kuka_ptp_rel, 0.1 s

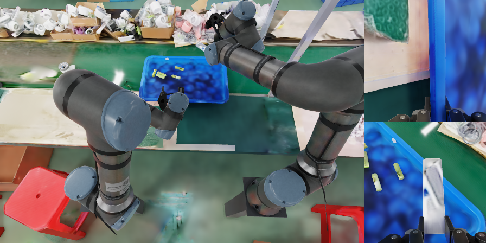R joints -63 -110 -97 -39 98 -17, 663 -127 201, 30 29 -91, 71 -70 0, 28. L joints -120 -114 -130 5 106 -115, 462 17 52, 57 -1 -82, 82 -1 57, 17. Camera -137 -15 947, 47 2 -88, 3 -100 -1

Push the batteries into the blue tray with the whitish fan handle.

R: PTP_REL {A1 0.47, A2 -1.14, A3 0.94, A4 0.25, A5 -1.36, A6 2.88}
R: GRIP(0.0)
L: PTP_REL {A1 1.00, A2 -1.92, A3 2.70, A4 -0.39, A5 -0.47, A6 0.92}
L: GRIP(0.2)
